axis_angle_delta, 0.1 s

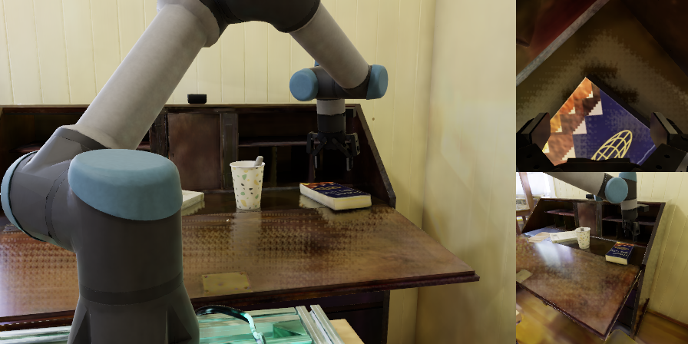R 642 -478 80, 11 -11 -99, -65 -76 1, 85. Camera -480 -62 280, 97 -17 -18, -18 -98 0

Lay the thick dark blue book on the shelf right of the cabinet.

position: 0.1 -1.9 -1.4; rotation: 0.01 -0.21 -0.98 5.3; gripper: 8.5
